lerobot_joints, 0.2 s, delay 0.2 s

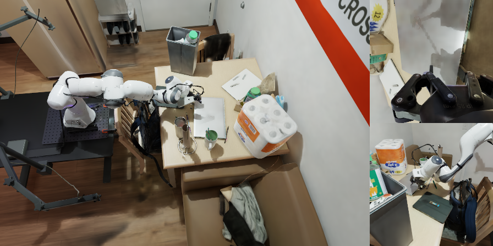R joints -21 66 28 -76 -83 159 -25, 830 26 43, 57 -9 -81, -81 10 -58, 58. Camera 608 -884 1504, 6 46 -89, 99 -13 1
{"j1.pos": -20.6, "j2.pos": 65.8, "j3.pos": 27.5, "j4.pos": -75.5, "j5.pos": -83.3, "j6.pos": 159.2, "j7.pos": -25.5, "grip.pos": 65}

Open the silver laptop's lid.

{"j1.pos": -20.9, "j2.pos": 67.6, "j3.pos": 29.1, "j4.pos": -73.0, "j5.pos": -80.3, "j6.pos": 158.2, "j7.pos": -28.7, "grip.pos": 65}
